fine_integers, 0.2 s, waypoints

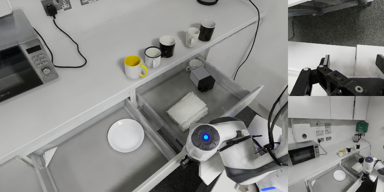R 293 144 -71, 1 -25 -97, 20 95 -24, 88. Camera 277 491 710, 39 -46 -80, -76 -65 0
29322,14352,-7056,3137,30694,-3833,8760

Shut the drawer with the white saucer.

29443,15317,-8421,3284,31020,-3244,8720
